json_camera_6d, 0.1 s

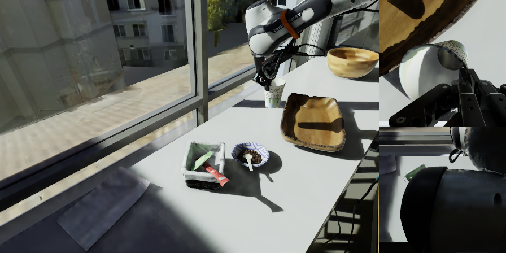R 338 -168 961, 33 71 62, -82 54 -18, 7. Camera 641, -5 -83 -56
{"arm": {"position": [0.338, -0.168, 0.961], "rotation": [0.462, 0.454, -0.762, -0.824, 0.538, -0.179], "gripper": 0.007}}

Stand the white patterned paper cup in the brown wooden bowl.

{"arm": {"position": [0.424, -0.183, 0.980], "rotation": [0.372, 0.502, -0.781, -0.885, 0.447, -0.134], "gripper": 0.007}}
